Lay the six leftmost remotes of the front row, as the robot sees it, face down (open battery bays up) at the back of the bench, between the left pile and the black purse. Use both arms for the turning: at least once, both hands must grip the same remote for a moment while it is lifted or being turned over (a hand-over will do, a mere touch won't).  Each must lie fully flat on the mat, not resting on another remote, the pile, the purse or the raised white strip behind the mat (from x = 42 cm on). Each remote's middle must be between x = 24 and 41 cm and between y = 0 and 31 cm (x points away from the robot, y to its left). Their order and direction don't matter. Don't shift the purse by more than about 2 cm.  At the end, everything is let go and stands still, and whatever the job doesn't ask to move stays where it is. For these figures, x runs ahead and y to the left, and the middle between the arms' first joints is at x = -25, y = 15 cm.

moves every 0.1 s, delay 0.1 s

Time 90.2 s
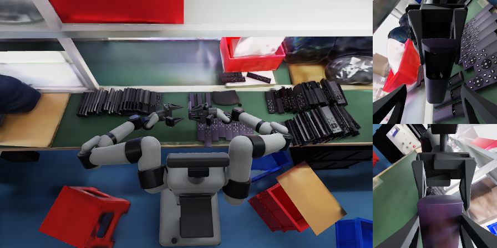C563 R505744390400505498495421561041e599705337 L498745394594520529502579438063e407702319

R498497501499501503490 L501504502
R499497500 L499503501
R500496500 L498503501
R500496500 L499503501
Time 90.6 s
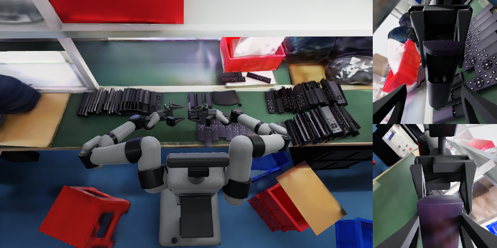C563 R504744390400502498497422562041e599707337 L499745395594520529502579438063e407703319

R499496500 L499503501
R499497500 L499502501
R499498500
hold
hold
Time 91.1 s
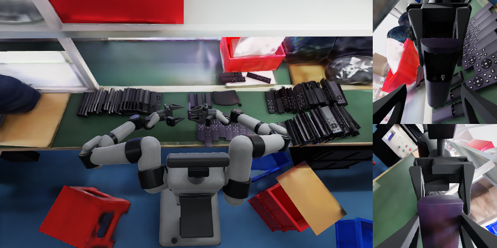C563 R504744389400501498498422562041e599707337 L499746395594520529502578438063e407704320

hold
L509505504
L519510507
L524510506
L521508505
L514506504
